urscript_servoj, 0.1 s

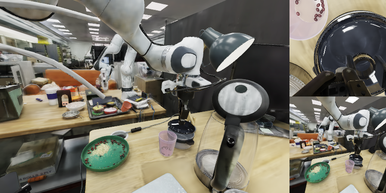R joints -8 44 -8 -78 7 121 42, 712 -170 114, -1 0 -100, 86 51 -1, 29. Camera 221 -350 384, 74 60 -30, 64 -77 3
servoj([-0.1328, 0.7620, -0.1415, -1.3690, 0.1206, 2.1194, 0.7297])
rq_move(171)

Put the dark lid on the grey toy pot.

servoj([-0.1312, 0.7781, -0.1409, -1.3832, 0.1238, 2.1589, 0.7306])
rq_move(254)
